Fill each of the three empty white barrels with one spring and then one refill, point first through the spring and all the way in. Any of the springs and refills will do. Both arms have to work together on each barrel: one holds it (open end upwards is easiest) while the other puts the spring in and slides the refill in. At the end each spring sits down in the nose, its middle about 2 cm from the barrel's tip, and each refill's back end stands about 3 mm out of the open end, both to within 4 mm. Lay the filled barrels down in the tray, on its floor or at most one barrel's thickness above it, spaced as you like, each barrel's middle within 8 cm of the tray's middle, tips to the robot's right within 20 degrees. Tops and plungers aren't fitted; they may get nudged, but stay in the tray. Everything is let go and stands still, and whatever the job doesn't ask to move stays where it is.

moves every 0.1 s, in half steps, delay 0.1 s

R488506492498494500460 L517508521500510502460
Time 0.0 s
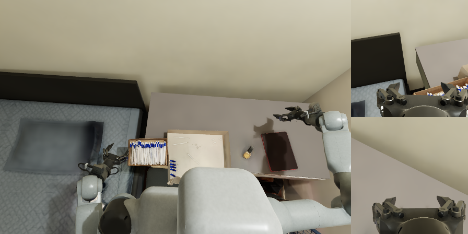C569 R650767363474583549589501546090e645683240 L426765317524557578595501470089e417722173

R474512485495488503460 L534518544501518504460
R467516480493484504460 L540522557501522504460
R468514482495484503460 L540524557501524504460e413506575
R470514482495484503471 L540524557501524504466e412498579
R481510488496490501484 L526518536500516502478
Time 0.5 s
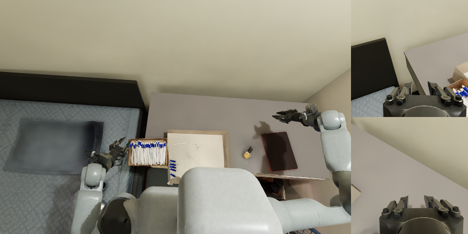C569 R643770359466584542583506556031e645684241 L435769329535558574589505454029e403726186

R480510490496490501500 L528516537500516502492
R472512483494486501500 L536522548500520502500
R468516482495484503500 L541522559503524504500e434496595
R477510488496488503500 L527518539501516504500e447484568
R479512488494488501500 L526518537499516504500
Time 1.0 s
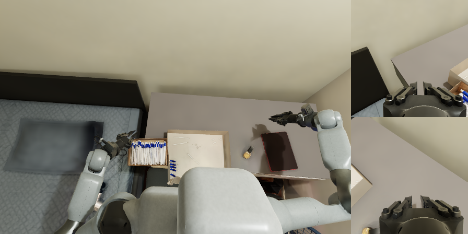C569 R637773355461585534576509564021e645685243 L444773340546558567579507440015e389726204

R472514483494486501500 L540522545501522504500
R466516483495484503500 L542522555503524505500
R479510488496490503500 L523516532501514504500e476492562
R477512486495488503500 L527514531501518504500e477488566
R467516478493482504500 L545520538501528506500
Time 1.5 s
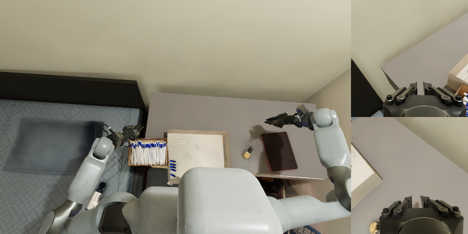C569 R631776351456586525568514572021e644686246 L452778349555559559568511427015e382725223

R468516484495484503500 L536516537501522506500
R463516481495482503500 L541516530502524508500
R456520472492476502500 L555518529502534510500
R446522466491472504500 L561516528504538509500
R442520467493472504500 L558516525504536509500
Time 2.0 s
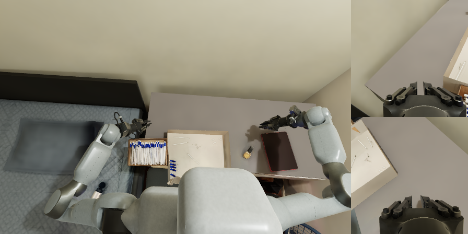C569 R622780345450586511554520582021e643688250 L465782356564563544545516412015e382728243

R444520465494474501500 L558514515504536509500
R439520462494472501500 L559512510504536511500
R438520458495472503500 L556510505504536511500
R438518456496472503500e499492513 L557508500504536509500
R463512471496484501500e500488508 L533504501503520505500
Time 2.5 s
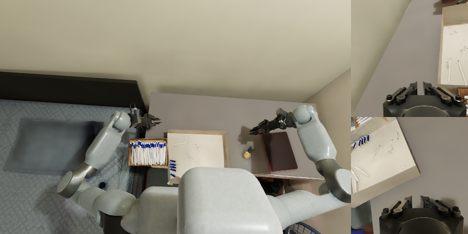C569 R608785335448585495532525591021e642690253 L480786357570568523511522403015e388731261

R464506475500484498500 L532504497504520507500
R452508467502478498500 L543508491504530511500
R459508472500482500500 L540500496503522505500
R463508469500482500500 L535502493503520505500
R453510459502478500500 L540506486504528509500
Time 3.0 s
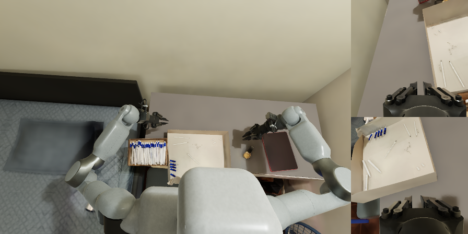C569 R598787328450585486517526595021e642688254 L489787355568572511489525404015e394732271

R458508466502482500500 L541500490504522507500
R462506463502484500500 L535502491504522507500
R455506458505480497500 L539504482504528509500
R460506463504484499500 L538500486504522507500
R459502461504484499500e503484493 L534500487504522507500
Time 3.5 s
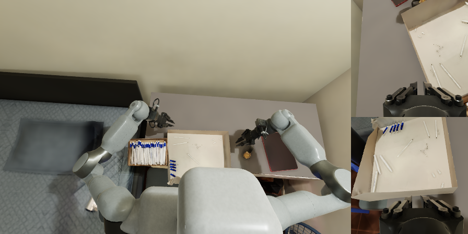C569 R587788320454586481501523597021e643688252 L499788351564577499466526410015e400732280

R454504454507480496500e504484491 L539504482504530509500
R460500465506484499500 L536500486504524507500e519480543
R460498465506484499500 L534502489504522507500e518474545
R455502458509480496500 L536504484504528511500
R457500462508484498500 L534502485504524507500
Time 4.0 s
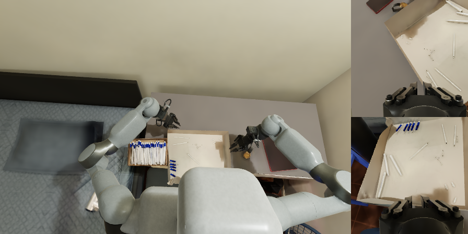C569 R576789311459589479487517598021e643686250 L507789347556582488445526420015e406729290

R459500461506484499500 L534500487504522507500
R456502456507482496500 L538506484504528511500e535470550
R459500461506486499500 L540500486504524507500e526464548
R459504461506484499500 L532502487504522509500
R454508456507480496500 L539506482504528511500
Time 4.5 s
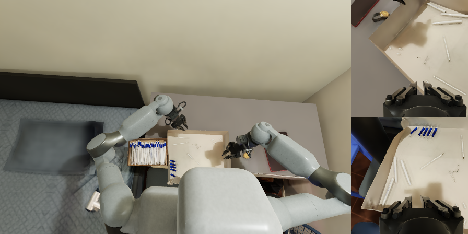C569 R566789302463591480473511596021e644685249 L516790342546586479427523435015e415724300

R457504462506484499500 L541500483503524505500
R458516464504482499500 L536508486504524507500e538462543
R457530460505478497500 L539518482504530511500e551454551
R464522466502482500500 L532508485504522509500
R477530478500486500500 L516528490502516508500
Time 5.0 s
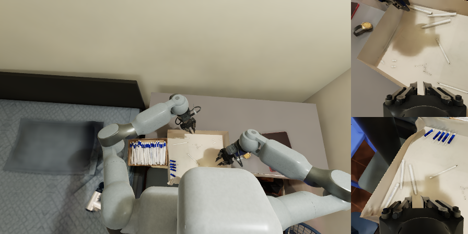C569 R556793293469593479458506591021e643688252 L526792337534590472413519455015e426719310

R488542490500488498500 L511546494502518508500
R487544484500488498500 L518548486501518506500e539480523
R489534488500490500500 L512538487501512506500e527472523
R492526491498492500500 L500530500503510505500
R497520496 L504526497500508502500
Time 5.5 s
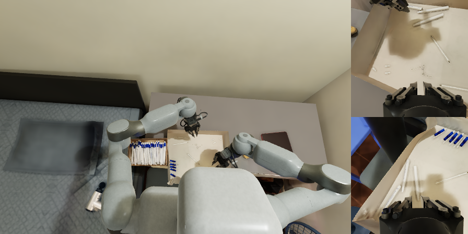C569 R553801290472593477450506586021e641691257 L530801334525592470406515468015e434715314

R497516496500496500500 L500524498500504502500
R497514496 L501520496500504502500e510486510
R497512496500496500500 L501516496e511480512
R498510498 L498510502500504502500
R498510498 L500510500
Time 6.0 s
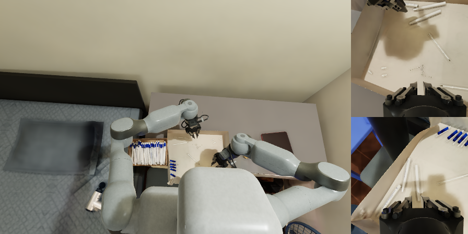C569 R552805290473593476447507585021e640693259 L530806334523592469405514472015e437714315

R498510498500498498500 L502510500500502502500
R500510498 L502512498
R500506498 L502510498
R502504498 L502506498e504488507
Le504486507
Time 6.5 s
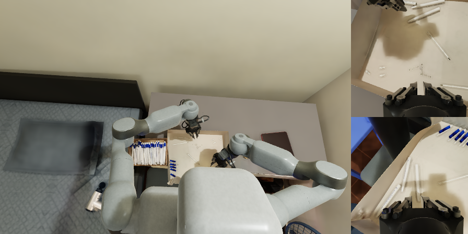C569 R552806289474593475446507584021e639694261 L530808333522592469405513473015e439714316

hold
hold
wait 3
R487510495500498502500 L503512493498502502500
R475520489 L505522487499502504500
R461530479503500504500 L507536474498500509500
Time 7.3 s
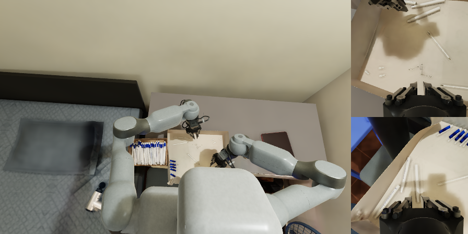C569 R551808289473593476446506584021e639695261 L531809333521593468404512474015e440713316

R454534477505500503500 L506546470496500511500
R468522476 L506532478497500507500
R473520479 L503528483499500506500
R475522487502498502500 L501530485499500506500
R476520484 L504526481
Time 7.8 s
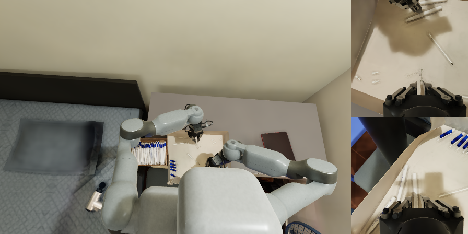C569 R543814285472593478446503584021e636699265 L533817328515593467404506474015e446716315

R483518487 L501524487499500504500
R486518491 L502522489
R491516494 L503520487
R493514495 L498516492
R495514497 L499512496
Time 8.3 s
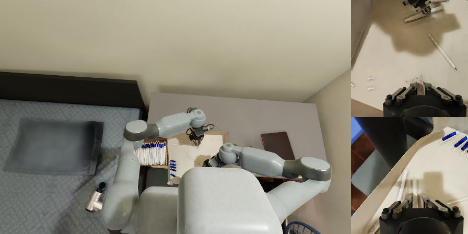C569 R539819283471593478445502584021e634703267 L534822325513593467404504474015e450718314

R497510496 L499510496
R502508498 L497510495
R506506499 L493514493
R508506498 L491516494
R508506500 L489518494
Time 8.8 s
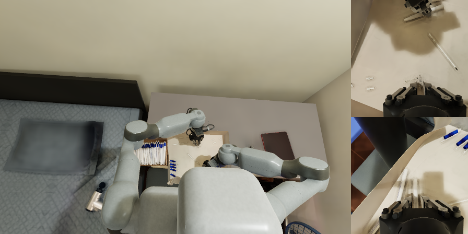C569 R539821283471593478445502583021e634704267 L534822325513593467404504474015e450719314

R506504501 L489516494
R506504501 L491516494
R506504501 L491516494
R506504501 L489516494
R506504501 L491516494
R506504501 L491516494
R506504501 L491516494
R506504501 L491516494
R506504501 L491516494
R506504501 L491516494
R506504501 L491516494
R506504501 L491516494
R506504501 L491516494
R504500501 L491508494
R502498500 L491498494
R502500500500502500493 L491502494498500502494
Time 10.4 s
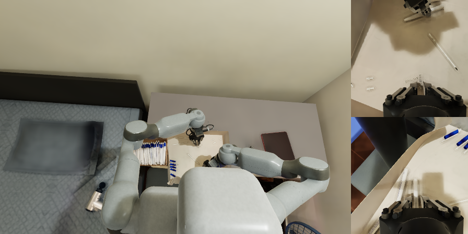C569 R539821283471593478445502583020e634704267 L533822325513593467404504474014e449719314

R502502500500502500493 L493506495498500502495
R502502500500500500482 L497506496498500502487
R502502500500500500486 L499506496500500500491
R507474503499502504492 L498480500504502499500
R509448504498506509492 L495458503506502499500
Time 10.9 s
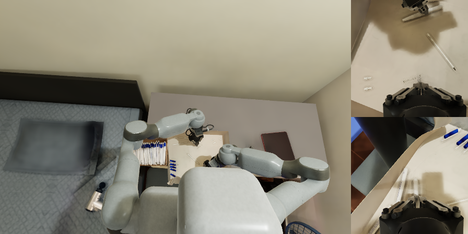C569 R539821282470593478445502584009e634703266 L533822325512593467404503473004e448718314

R514416520497510513492 L495426513512504498500
R516396527495512517492 L495408517516506497500
R512404549496518521492 L495400517523508493497
R506422560495522526492 L493400518527510492497
R501444565493520526492 L492412512527510494497
